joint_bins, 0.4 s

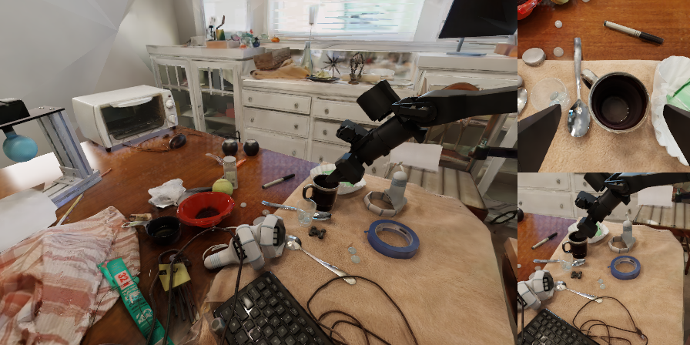R joints -14 121 102 -33 -7 -9, 543 -114 134, 63 -3 -78, -5 -100 0, 86. Camera 437 444 453, 45 -73 -52, -86 -52 -1

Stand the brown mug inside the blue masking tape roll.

125 137 130 132 127 127 255
